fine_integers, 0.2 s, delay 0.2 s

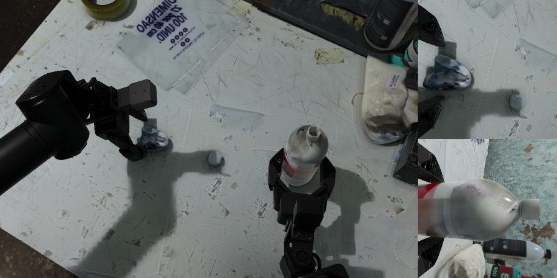R 590 1 87, 93 30 -21, 31 -95 1, 77. L 493 332 20, 22 -36 -91, -85 -53 0, 78. Camera 169 13 1113, 33 16 -93, 44 -90 0
59017,122,8741,-22755,-3669,-18410,7698,49348,33178,1987,25157,-13955,5565,7755

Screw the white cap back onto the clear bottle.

59042,106,8761,-22759,-3661,-18411,3632,49198,33199,4426,25172,-13827,5663,8260
